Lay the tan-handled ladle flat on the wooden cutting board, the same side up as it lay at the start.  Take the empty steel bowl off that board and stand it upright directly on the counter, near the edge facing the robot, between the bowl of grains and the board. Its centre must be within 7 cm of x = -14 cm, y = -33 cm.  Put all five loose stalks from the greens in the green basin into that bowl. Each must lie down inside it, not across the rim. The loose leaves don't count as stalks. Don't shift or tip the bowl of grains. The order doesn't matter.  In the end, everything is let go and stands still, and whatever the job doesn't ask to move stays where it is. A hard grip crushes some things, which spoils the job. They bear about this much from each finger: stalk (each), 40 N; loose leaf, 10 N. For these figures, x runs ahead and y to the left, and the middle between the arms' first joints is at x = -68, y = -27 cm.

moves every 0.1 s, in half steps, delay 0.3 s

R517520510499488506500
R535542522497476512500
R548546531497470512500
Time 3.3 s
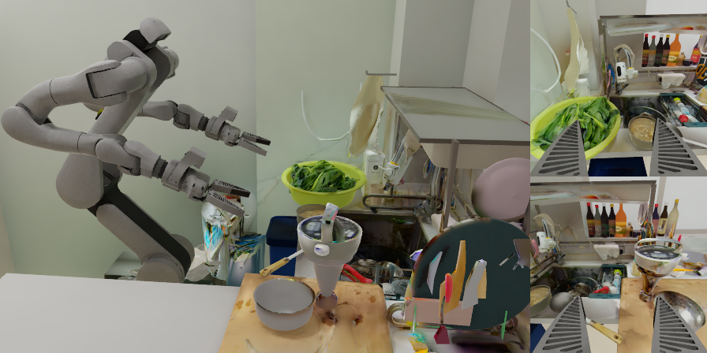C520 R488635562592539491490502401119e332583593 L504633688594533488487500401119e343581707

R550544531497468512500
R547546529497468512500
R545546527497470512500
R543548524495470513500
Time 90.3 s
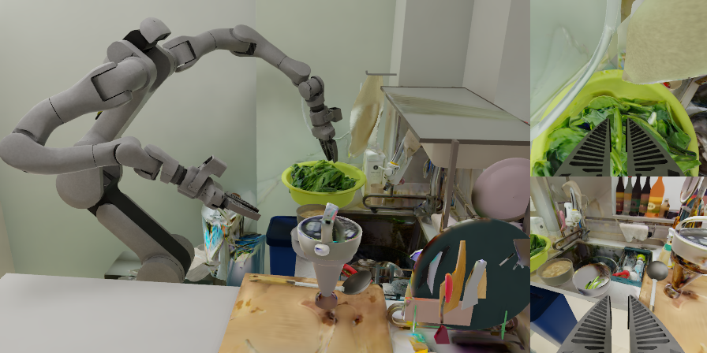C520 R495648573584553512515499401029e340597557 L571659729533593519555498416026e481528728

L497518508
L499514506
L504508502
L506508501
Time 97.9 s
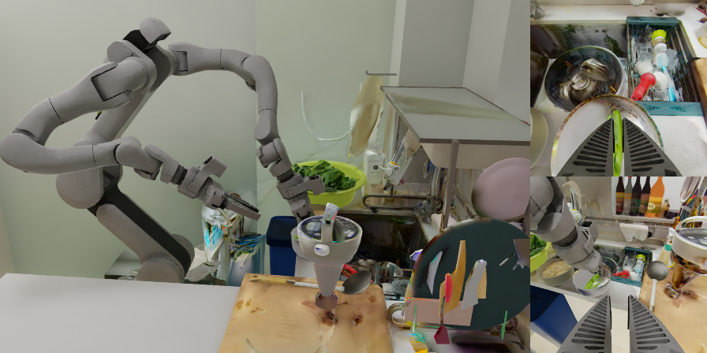C520 R495648573584553512515499401029e340597557 L549686604550586493490499401014e493550663

L502508496
L502504498500502498514
L502500498500502498510
L500498498498500498505
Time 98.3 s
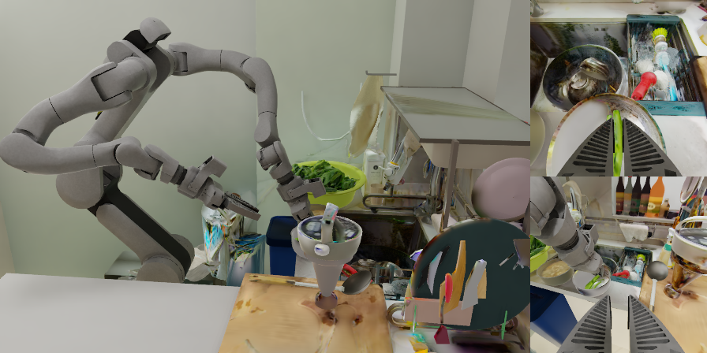C520 R495648573584553512515499401029e340597557 L549688604550586494490499401014e493552663

hold
Le497494492
Le497494490
L502496496
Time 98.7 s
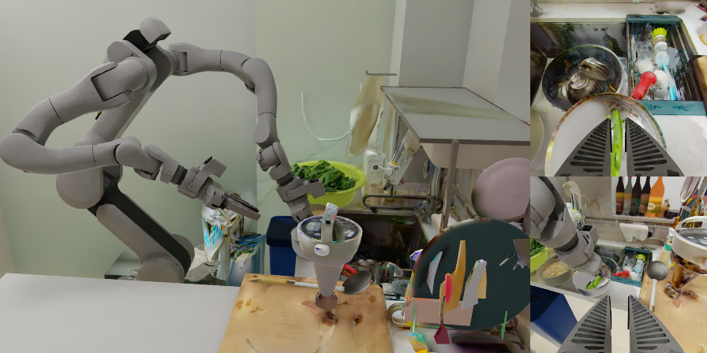C520 R495648573584553512515499401029e340597557 L549689604551586493489498401023e493552662

hold
hold
hold
L498464500
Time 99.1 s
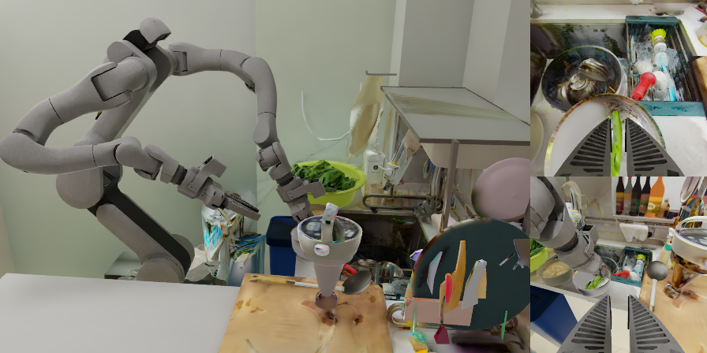C520 R495648573584553512515499401029e340597557 L549689603551585493489498401023e493551662

L500426500
L495408511500498500500
L484412524500496502500
L466426538496492504500
L457436547495490507500e507446568
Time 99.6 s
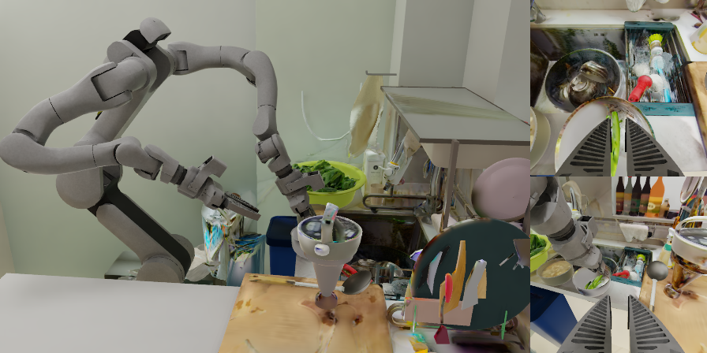C520 R495648573584553512515499401029e340597557 L548680603551586492489498401023e493545665

L449442552495490509500
L449444554495490509500
L471466533496494504500
L495486513
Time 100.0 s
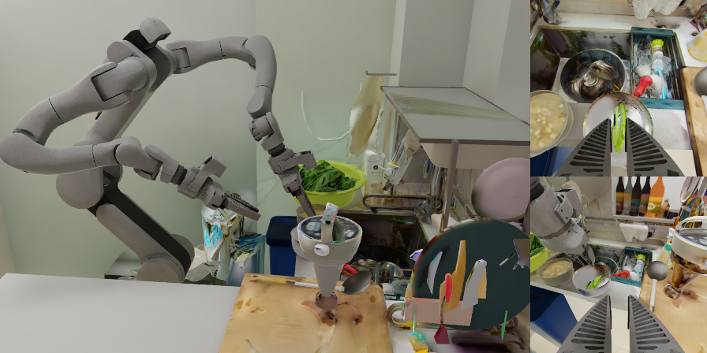C520 R495648573584553512515499401029e340597557 L539666610547588493494495400023e494533674

L502498504
hold
hold
hold
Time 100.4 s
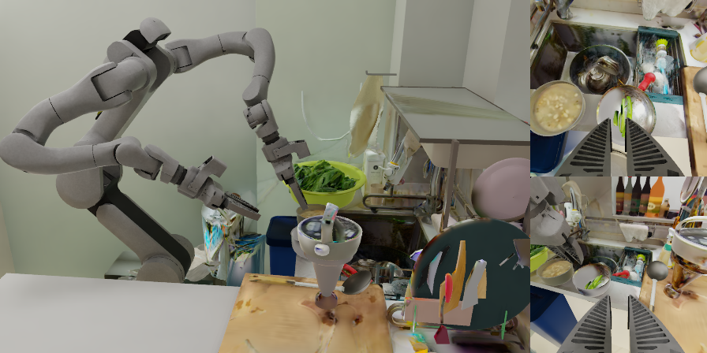C520 R495648573584553512515499401029e340597557 L534661615545589492497493400023e494528682

hold
hold
hold
hold
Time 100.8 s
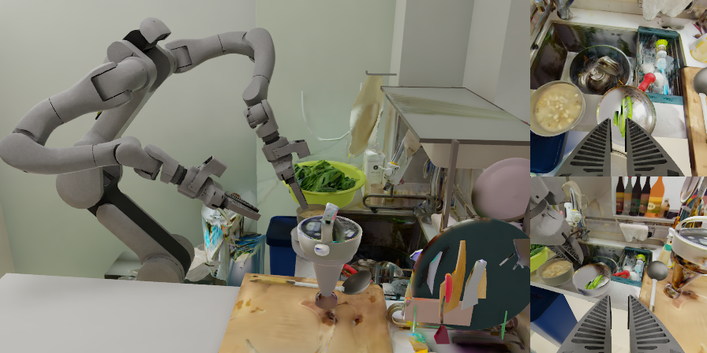C520 R495648573584553512515499401029e340597557 L534661615545589492498493400023e494528682

hold
hold
hold
hold
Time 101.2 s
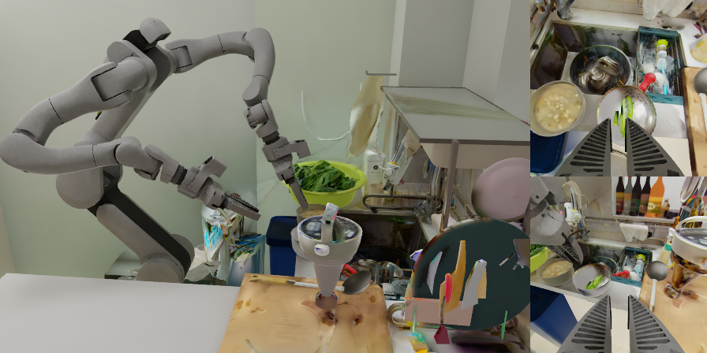C520 R495648573584553512515499401029e340597557 L534661615545589492498493400023e494528682

hold
hold
hold
hold
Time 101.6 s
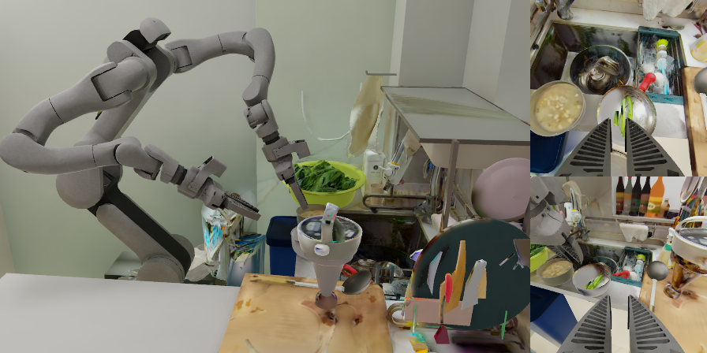C520 R495648573584553512515499401029e340597557 L534661615545589492498493400023e494528682

done
